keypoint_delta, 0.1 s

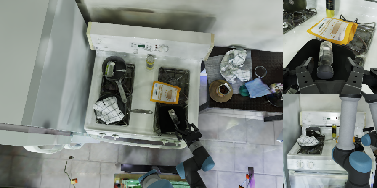R 248 1306 92, -36 52 78, 91 1 41, 58. Camera 1597, 0 98 21, 100 0 0

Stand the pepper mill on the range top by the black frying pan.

R494501497496499499503497504
